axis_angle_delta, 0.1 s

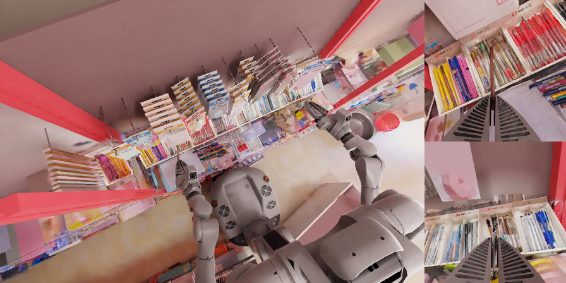R 432 -424 391, 94 6 -35, 0 -98 -18, 9. L 435 308 325, 76 7 -64, -24 -89 -39, 6. Camera 251 209 1310, 21 -10 -97, -41 -91 0

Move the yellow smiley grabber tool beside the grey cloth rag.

right position: -0.1 -0.1 -1.3; rotation: 0.17 -0.91 0.38 0.4; gripper: 0.0
left position: 2.1 5.5 0.1; rotation: -0.29 -0.57 0.77 13.3; gripper: 0.0
